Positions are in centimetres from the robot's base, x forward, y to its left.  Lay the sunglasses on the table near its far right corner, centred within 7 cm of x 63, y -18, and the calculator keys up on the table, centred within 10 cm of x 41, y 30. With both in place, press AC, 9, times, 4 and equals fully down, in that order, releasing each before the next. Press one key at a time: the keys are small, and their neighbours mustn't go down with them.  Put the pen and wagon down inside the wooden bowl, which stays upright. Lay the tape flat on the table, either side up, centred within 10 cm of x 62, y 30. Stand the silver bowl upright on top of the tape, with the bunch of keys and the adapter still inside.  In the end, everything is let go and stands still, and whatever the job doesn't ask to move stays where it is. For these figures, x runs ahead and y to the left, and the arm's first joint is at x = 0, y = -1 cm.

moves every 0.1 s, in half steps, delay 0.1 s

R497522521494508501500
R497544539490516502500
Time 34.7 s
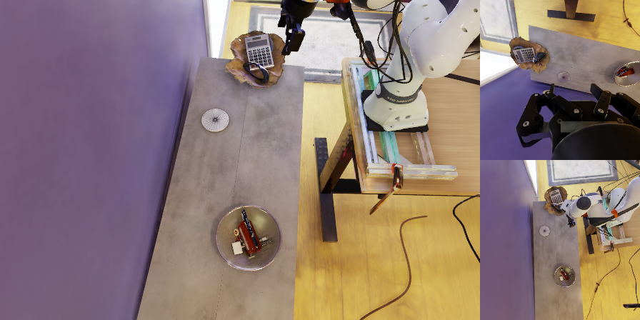C563 R531663421482598510509512401087e661586427

R496552547488520502500
R495564556484524503491
R494568558482526503491
R494574560480530503492
R495556543484522503500
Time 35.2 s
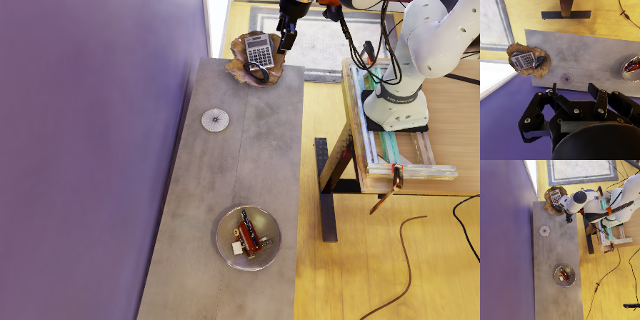C563 R530672431483598506497505400077e659585427

R495556543484522503495
R494558546485524505495
R491566556483528505500
R496552545487522504500
R494556548486524502495
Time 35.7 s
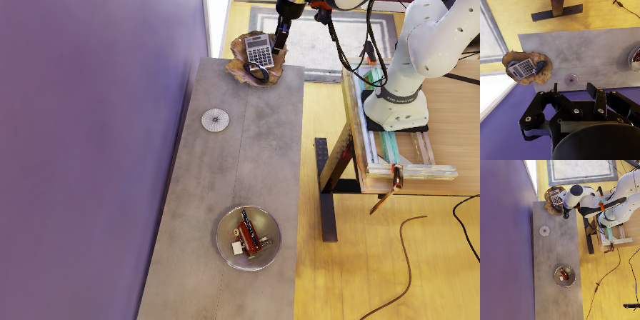C563 R529683440483598499483496402072e654584428

R492558548484524503495
R491566556483528505500
R494552546487520504500
R494556550486520502495
R493560552486520502495
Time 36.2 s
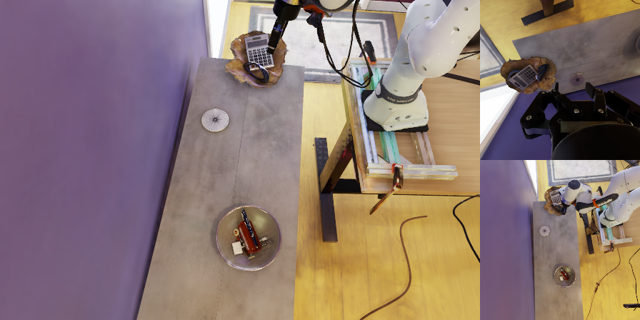C563 R528694449481598493468487406067e647582430

R492568560485524505500
R494554550489518504500
R495558554488518502495
R493560554487520504495
R490566563485522505500
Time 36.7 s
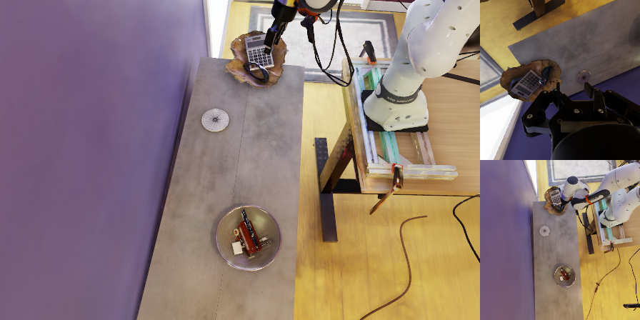C563 R528704458479597488455479413060e637581434

R490552550489516504500
R488554551488516502495
R481556552488518502495
R478564561487522504500
R480550550490516504500
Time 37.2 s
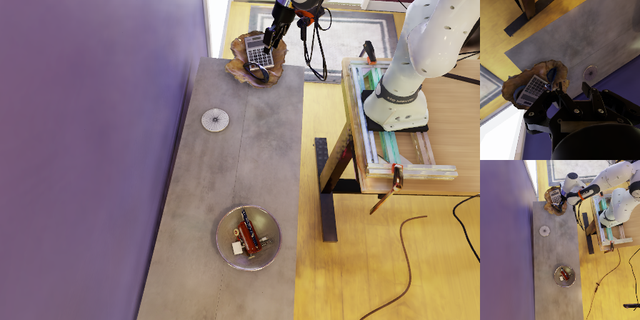C563 R528714467475595481444470423053e626581437

R481556556490518502495
R479556556490518502495
R477556557490518504500
R481554554492516501500
R482548548492512501500
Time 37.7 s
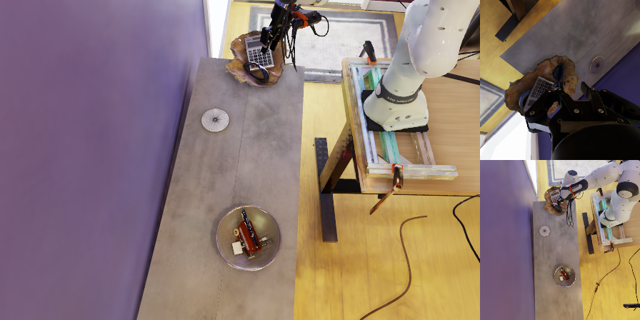C563 R527725476471593478434464434048e613583440

R484538539492510501500
R485530533492508501500
R487522529492506503500
R488516524492506503500
R490512522494504503500
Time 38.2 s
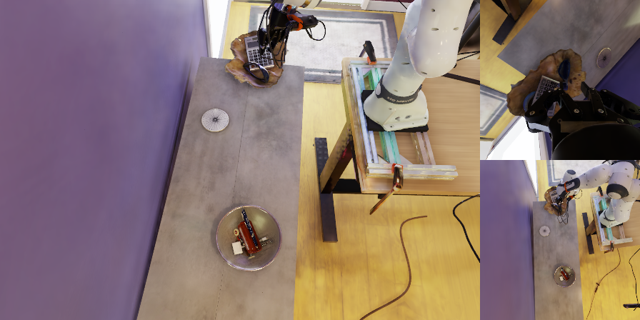C563 R526732482470593477429462440048e602587442

R492512522494504503500
R491512520494504503500
R493510517494504503500
R492506514494502503500
R493502509
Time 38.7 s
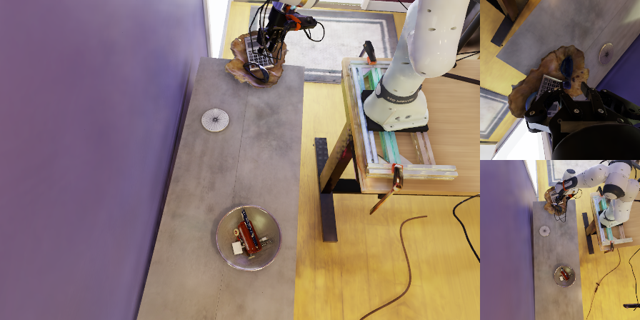C563 R525734485469592476427461444048e599588443

R493498507
R493496505
R493496505
R495498505
R499498504
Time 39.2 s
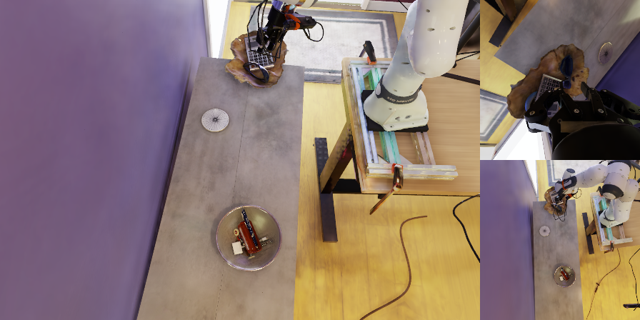C563 R524734485468591475427460444048e598589443

hold
hold
hold
hold
R493526493
R483552487
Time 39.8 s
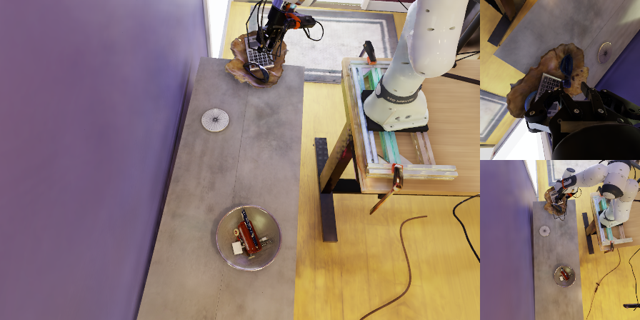C563 R524734486468591474428459444048e597590444

R479576481
R474592480
R475584486
R479572494506500497500
R482552501506502499500
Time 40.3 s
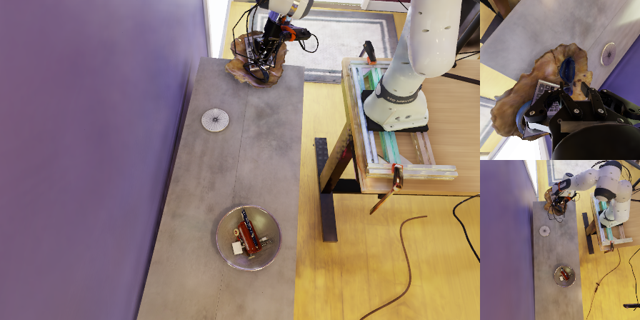C563 R521746481467590472428457445048e588595444

R486536502506502499500
R491522506506502499500
R493514505
R497508505506502499460
R499504504506502499460
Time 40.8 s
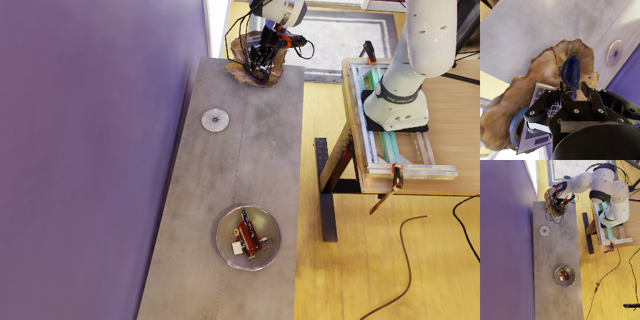C563 R519752481467591473428458445047e582599445

R501502504504502499460
R501502504504502499464
R501502504504500499474
R500502502504500499476
R502500500504500499476
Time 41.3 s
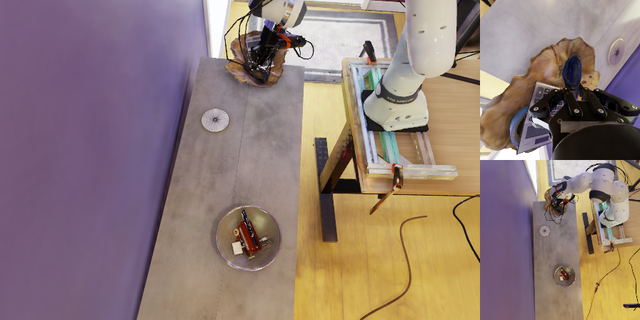C563 R519752481467591474428458445025e582599445

R502500500502500500476
hold
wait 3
R511488496
R517476493
R517446493
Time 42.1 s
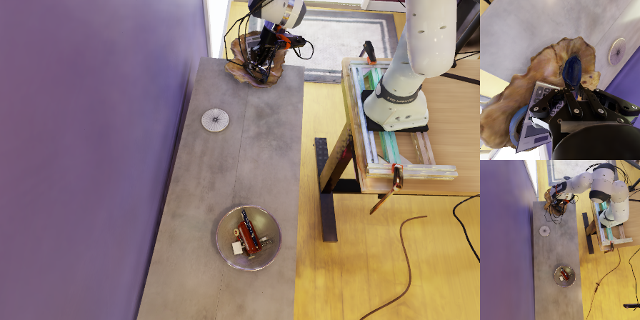C563 R518752482467591475428459444025e583599445

R517418493
R515390491
R512374490
R514398485
R516432477494502499490
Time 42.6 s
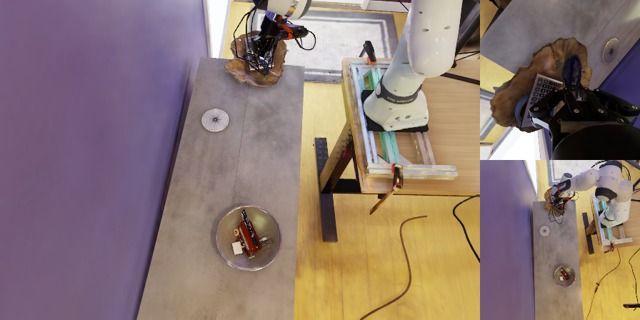C563 R519740484467592477428460443025e590593444

R518464473493502497490
R520484474493502495490
R517492479493502495490
R513492482493500495490
R507488485493500497490
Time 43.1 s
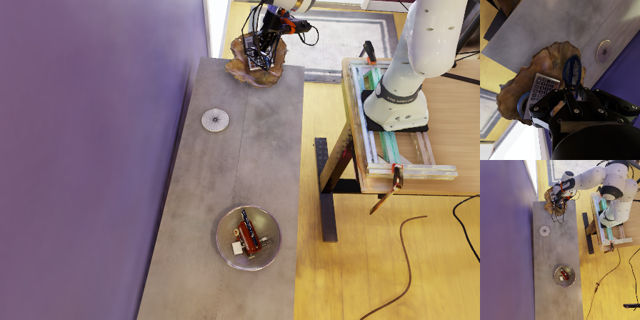C563 R520735483467592477428460444025e596590443

R504488489
R501490494
R502494498
hold
hold
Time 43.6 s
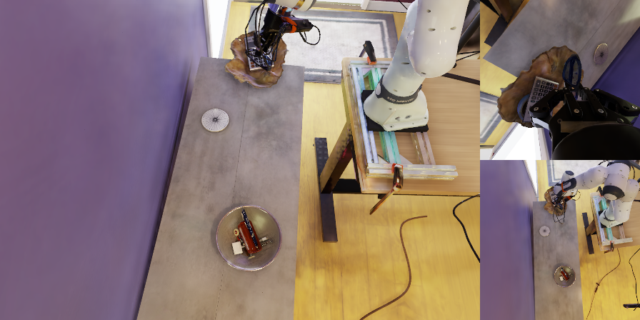C563 R521734481468591474427459445025e598589442

hold
R498504502
R498502502
R498502502
R498502502
R498502502
R498502502
R498502502
R467504498497490505490
R438504494491480508490
R437504497493480507490
R419510502491476508490
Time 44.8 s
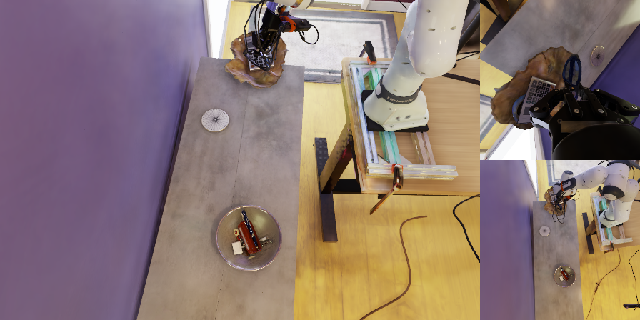C563 R518732479467590470430456443025e597589442

R411516503490472510490
R414518505490472510490
R406520506488468510490
R399522505488466512490
R407520504488470510490
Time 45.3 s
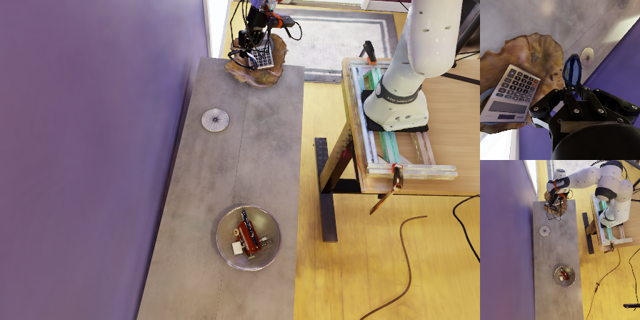C563 R504731477468585459442448437025e588595445

R403526503486468513490
R401532501484464513490
R417532504488470512490
R416546506488470512490
R415558502486468513490
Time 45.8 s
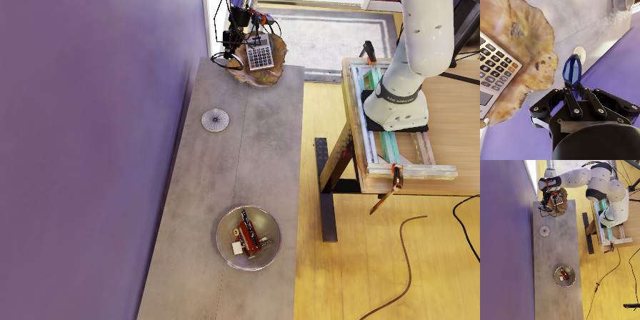C563 R490733475472580447457440433025e578604450

R417562500486468513490
R419576502486472513490
R423588501488474512490
R433584501488478512490
R441582502492484510490
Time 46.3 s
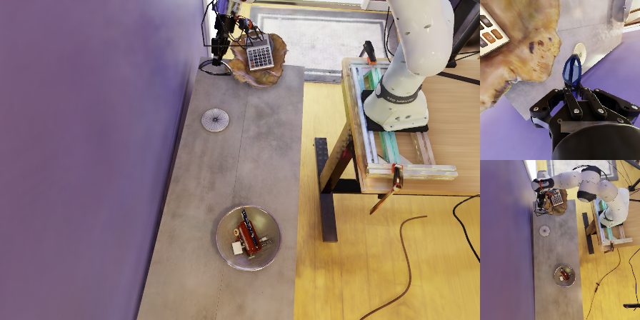C563 R479742474478575437471433431025e568619456

R450572503493490507490
R456560504495492507490
R462548503495494507490
R472540503495496507490
R478534502495498507490
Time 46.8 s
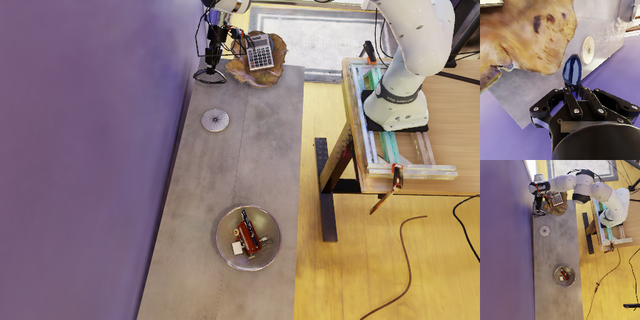C563 R473753474480573435475432431025e562631460

R484528503495498505490
R486522500495498505490
R488520500495498507490
R487516498495498507490
R489512498495498507490
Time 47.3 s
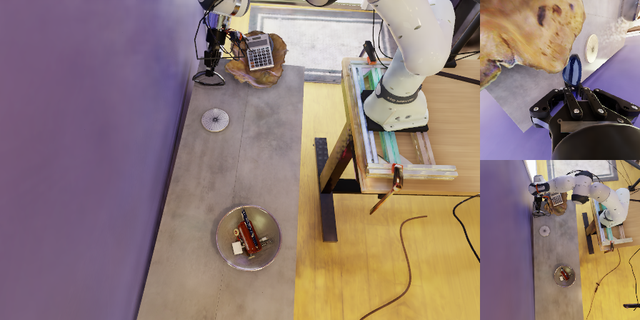C563 R472756475480573435475432431025e561634461

R490510500495498507514
R490510500497498507509
R490510500497498507509
R492510499497498505500
R494508499
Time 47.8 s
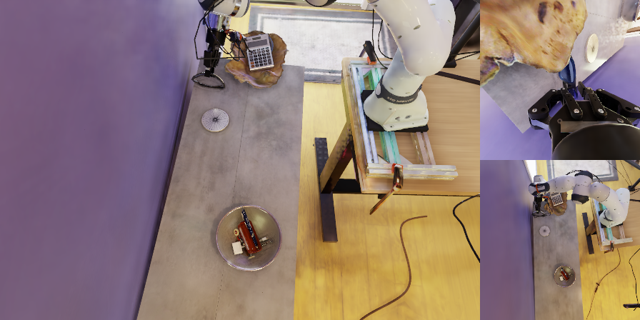C563 R471757474480573434477431431034e561635461

R496506499
hold
R498498498
R498496498
R500496498
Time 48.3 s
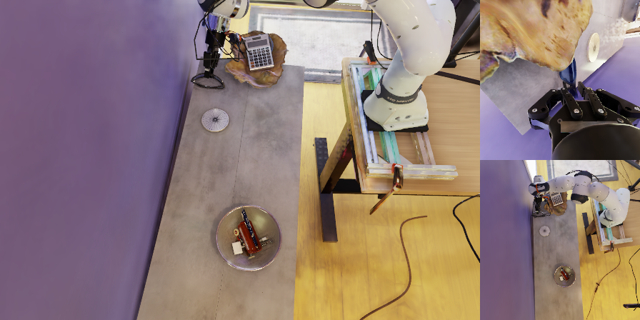C563 R471758475479572433478430432033e561637463

hold
R504500501
R507502505
R510506508
R512508512
R512508510
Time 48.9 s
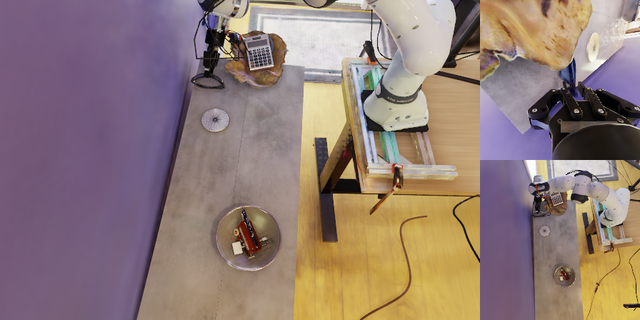C563 R471758475479572433478430432033e561637463

R509506507
R507504503
R504504501
R504502501
R504502501
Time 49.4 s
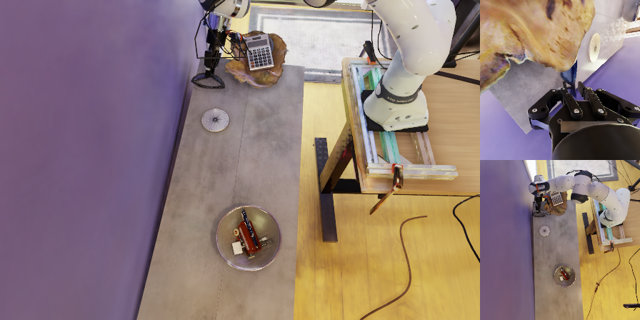C563 R472759476479571433478430432033e562637464

R504502501
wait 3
R509470519
R515442538
R528410556500496498500
R538384569499494496500
R547398575499494494500
R552422576501494492500
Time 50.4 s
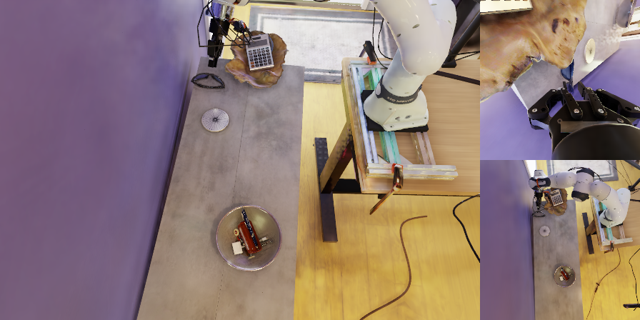C563 R476749484481571432479430432033e564634466

R555450574501496492500
R539476550501498492500
R537482548501496494500
R538480554501494494500
R544476566501494494500
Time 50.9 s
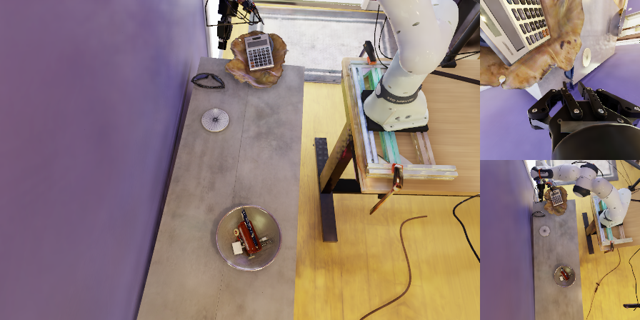C563 R485741497484571432479430432033e569631471

R532482555501496496500
R535484561501494496500
R538488565501492496500
R543488574501492494500
R531494560501494496500
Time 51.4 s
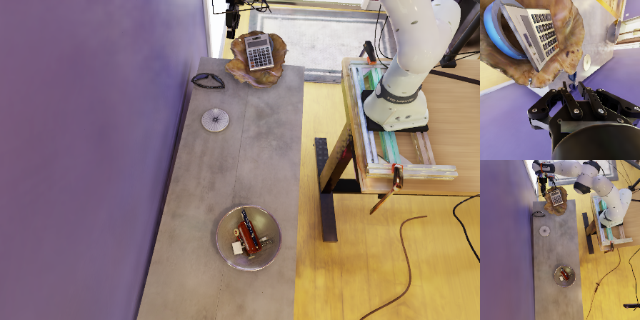C563 R494737507488571431479430432033e572631476

R533496563501492496500
R535498563503492493500
R538500565503492493500
R533500559503492495500
R529504552501494496500
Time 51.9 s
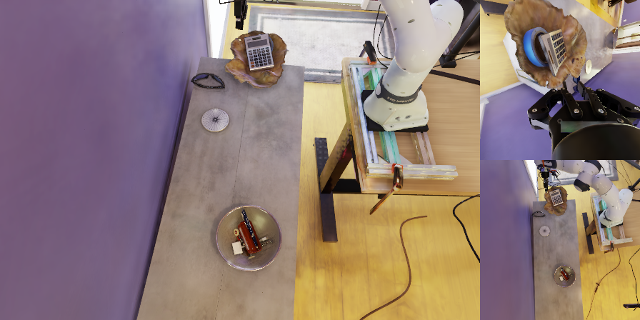C563 R502735518492571430479430432033e574635481

R524508543503494495500
R518512535504494497500
R515512530504494497500
R512510524504496497500
R510508525
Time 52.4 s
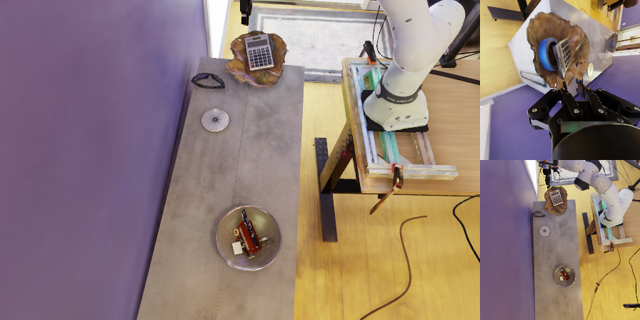C563 R507736524494571430480430432033e576639485

R510506523
R512506522
R512506522
R507504517
R502504514
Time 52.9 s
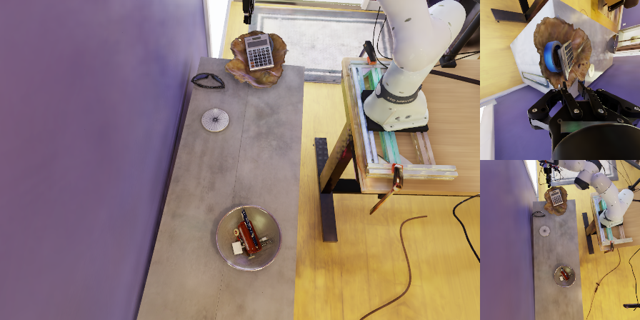C563 R510736527494571430480430431033e577640486

R500502510
R499502508
R499502508
R499502508
R497502507
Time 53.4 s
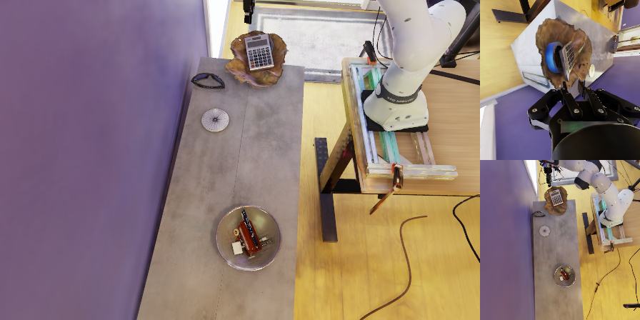C563 R510736528494571430480430431033e577641487

R499502504
hold
hold
hold
hold
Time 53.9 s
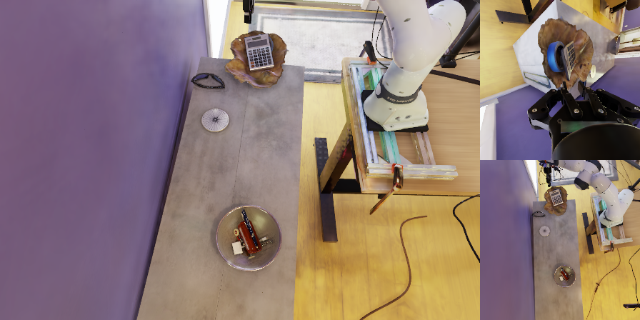C563 R510737528495572431480431430033e577642487

hold
R501518482
R504536463
R507556444
R504568430500502502500
R500560431
R499544437501502506500
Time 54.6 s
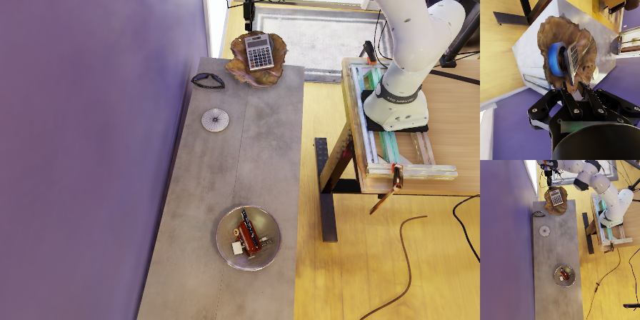C563 R511745524497571430479431431033e575642485

R498522452501502508500
R497508460501504508500
R497498470501504508500
R496494474501504508500
R496494476501504508467
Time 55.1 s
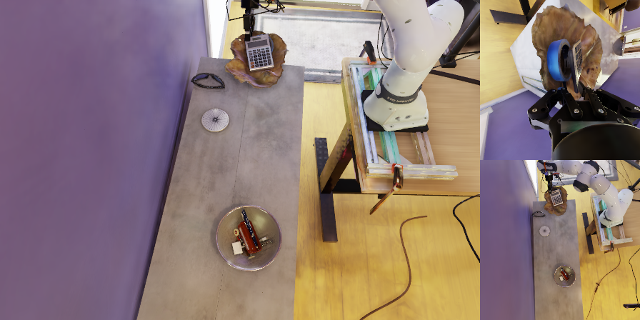C563 R511751518497571430479431430033e574641483

R496492478501502508467
R496492478501502506469
R497494480501502506478
R497496482501502506487
R501500484501504504487
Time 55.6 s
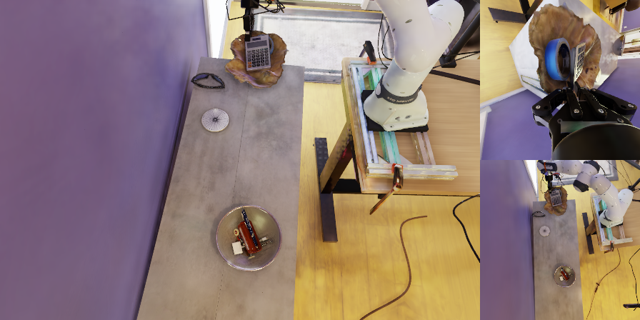C563 R510750517496571430480431430013e574640483

R505506483500504502488
R509510484
R512514486
R510514490
R507514495
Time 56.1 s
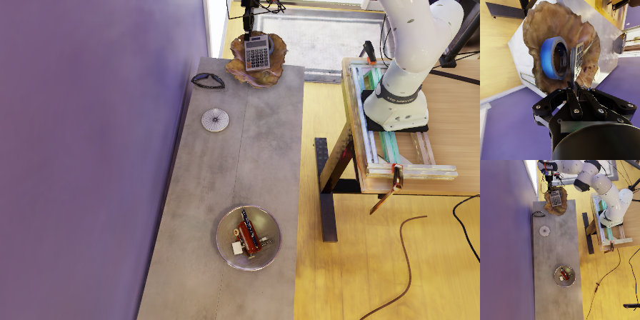C563 R510749516493572431481431430012e574636481

R500502500
R493490507
R491472508493494509490
R491456506487488518490
R493440505480484528490
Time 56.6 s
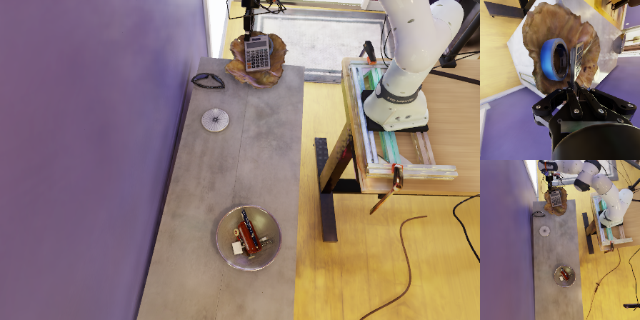C563 R510748515493572430483430430012e575635482

R495428509475484533490
R498422513474484535490
R499420516472482537491
R498436514478486528491
R498456514485490517491
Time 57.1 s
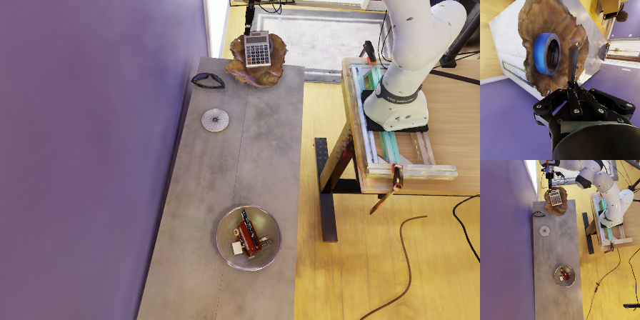C563 R509739514486561422503421438010e578635485

R498474514491494508491
R498482511492494503491
R498484511492496501491
R498484513492496501491
R498486514494496501491
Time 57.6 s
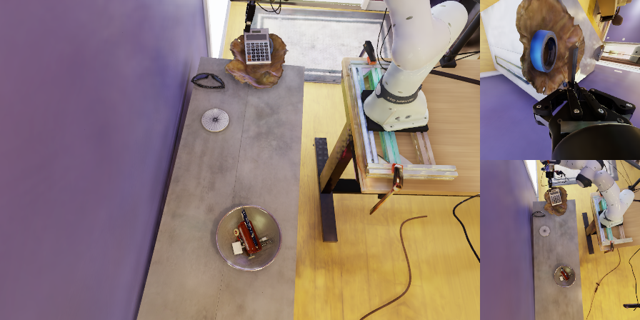C563 R509736514486558420508420441010e580636487

R495484517
R489480518
R484480515
R485482509
R490488502
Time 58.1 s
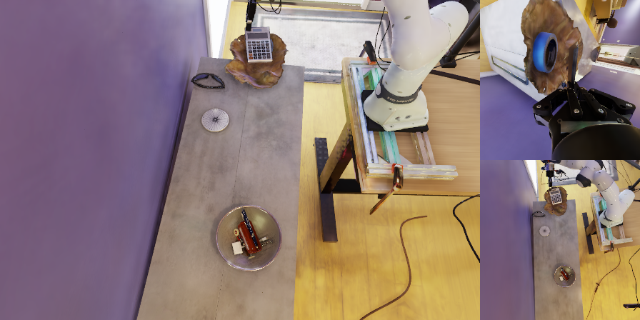C563 R510735516486555418510418443010e580640489

R498496498
R502502498
R506504497
R506504497
R504502497
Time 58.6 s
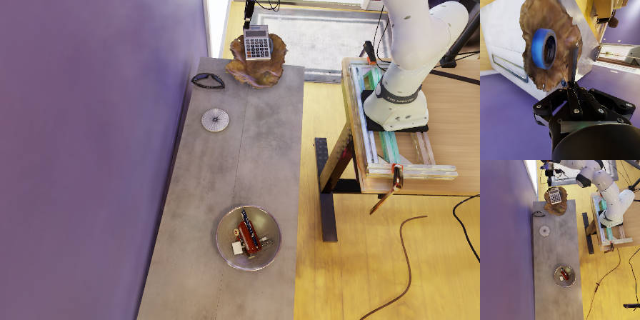C563 R508734517486556418510418443010e580640489

R504502497
R504502497
R504502497
R504502497
R504502497
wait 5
R503486473
R505476446
R505470434
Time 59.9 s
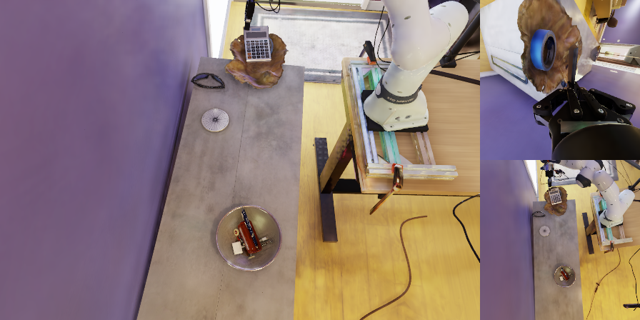C563 R509735515487555418509418443010e580638488

R506468418
R510470407501502504491
R513472400
R512478419
R510480417497504507491
